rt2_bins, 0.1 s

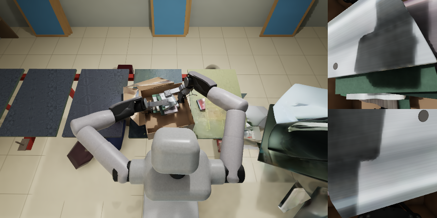R 534 -47 31, 5 20 -98, 97 22 9, 0. L 481 155 22, 42 -14 -90, -90 -19 -39, 0. Camera -112 46 1099, 48 1 -88, 1 -100 -1

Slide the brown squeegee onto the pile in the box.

0 125 127 128 128 128 128 255 125 128 128 128 127 127 255
